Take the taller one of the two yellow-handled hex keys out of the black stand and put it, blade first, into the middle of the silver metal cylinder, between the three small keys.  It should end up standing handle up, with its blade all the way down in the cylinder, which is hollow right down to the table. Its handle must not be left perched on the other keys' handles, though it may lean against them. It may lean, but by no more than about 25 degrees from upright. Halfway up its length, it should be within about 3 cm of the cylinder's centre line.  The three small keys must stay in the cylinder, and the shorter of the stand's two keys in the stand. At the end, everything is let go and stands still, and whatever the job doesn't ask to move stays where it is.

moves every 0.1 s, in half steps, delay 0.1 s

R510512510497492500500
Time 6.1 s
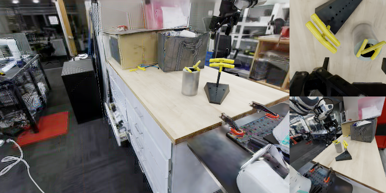C529 R593531446500596527408511462088e627431320

R521522521493484498500
R539540541485462494500
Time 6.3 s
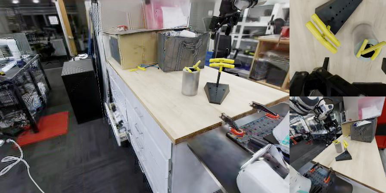C529 R594531446500596527409511460088e627431321

R550552558477444493500
R553560573471428492500
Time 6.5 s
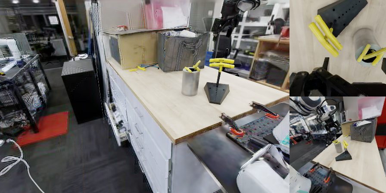C529 R597534447499597524413511452088e627430324

R557564580467420490500
R551562579467424490500
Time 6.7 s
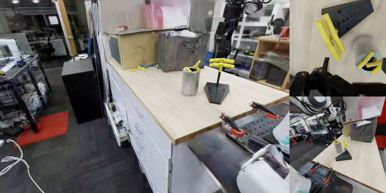C529 R602539451498598517423509437088e626430332

R547556577470432490500
R533544566477450493500
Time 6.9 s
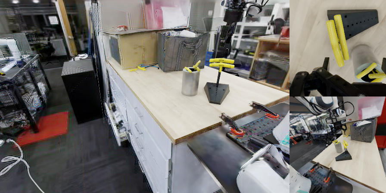C529 R607544455498600509437506423088e624429342

R524532554484464495500
R511516537490478497500
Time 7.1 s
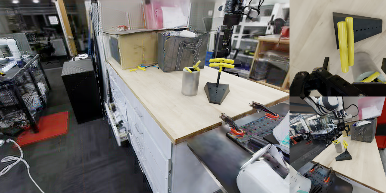C529 R610548459499600504447503415088e621430350

R501502524493486500500
R497492515496492501500
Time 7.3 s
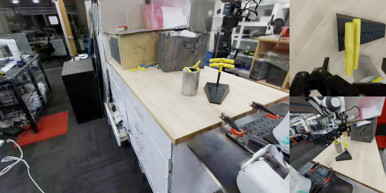C529 R611550462501600501451502413088e619431354

R496488511497496502500
R496488508
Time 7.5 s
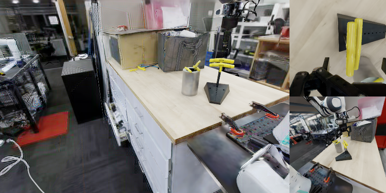C529 R611550462501600501452501412088e618431355

R498490507
R499494506
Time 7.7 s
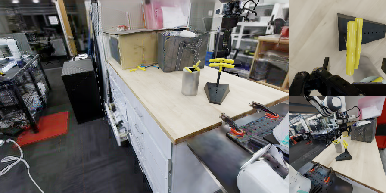C529 R611549463501600501453501412088e618431355

R498496504
hold
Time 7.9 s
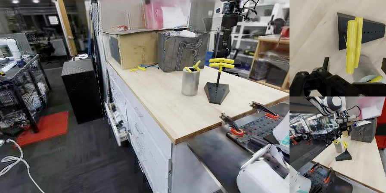C529 R611549463500600500453500412088e618431355

hold
hold
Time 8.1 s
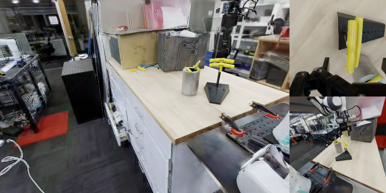C529 R611549463500600500453500412088e618431356

hold
hold
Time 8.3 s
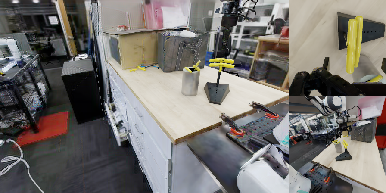C529 R611549463500600500453500412088e618431356

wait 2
R500522497
R499542498
R498550497
R499556498
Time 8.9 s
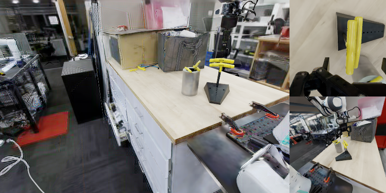C529 R610551463500600499453499412088e617432357

R499552498
R499546498
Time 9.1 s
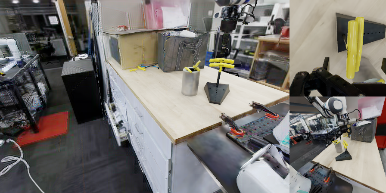C529 R610554463500600498453498412088e616432359

R499538498
R499532498
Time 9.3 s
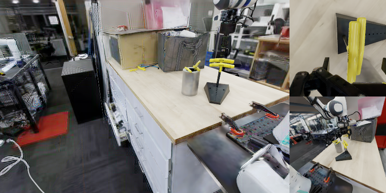C529 R611557463500600498453498412088e615433361

R498524497
R498524497
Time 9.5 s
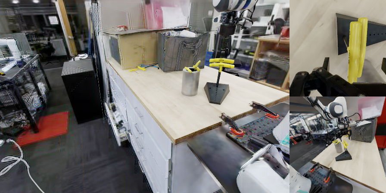C529 R611559463501600498453498412088e615433362

R498524497
R498524497
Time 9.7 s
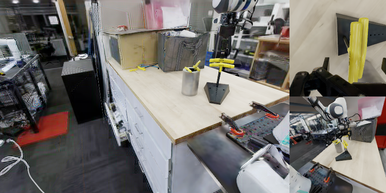C529 R611560463501600498453498412088e615433363

R498520497506498501460
R498516497506498501460
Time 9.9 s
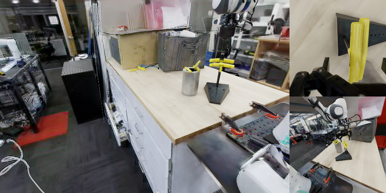C529 R611562463500600498453498412087e614434363

R498510497506498501460
R495508496504498502460
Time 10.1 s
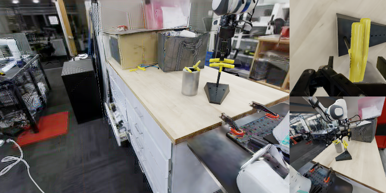C529 R611562463501600498453498412070e614434364

R495508496504500502460
R495508496504500502460
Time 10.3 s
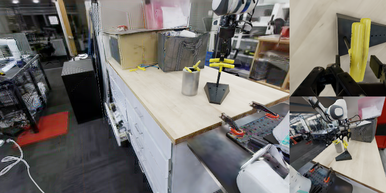C529 R611562463500600498453498412050e614434364

R498506497504500502460
R496504495503500500466
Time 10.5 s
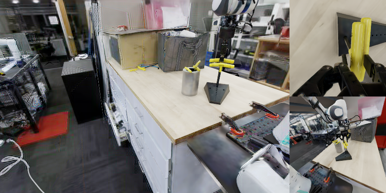C529 R611563463500600499453499412030e614434364

R498500497503500500476
R499498496501500502481
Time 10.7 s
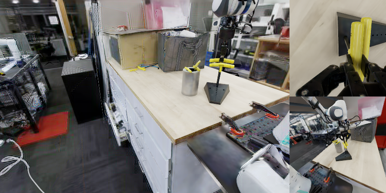C529 R610564463500600499453499411019e614434364

R499498496501500502481
R500498497500500500481
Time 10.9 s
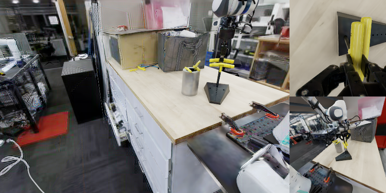C529 R610564463500600500454500411019e614434363

hold
hold
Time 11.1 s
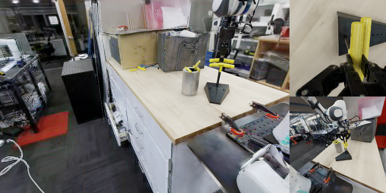C529 R610564463500600500454500411019e614434363

hold
hold
hold
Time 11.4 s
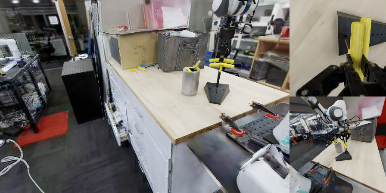C529 R610564463500600500454500411019e614434363

hold
hold
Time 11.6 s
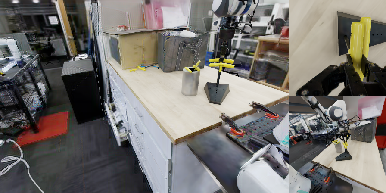C529 R610564463500600500454500411019e614434363

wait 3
R502486496
R501474494
R502460493
R502450493
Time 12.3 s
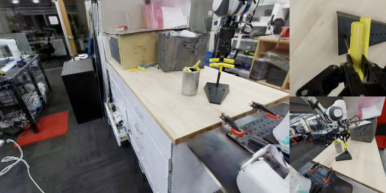C529 R610563463499600500454500411019e615433363

R504442495
R505440496
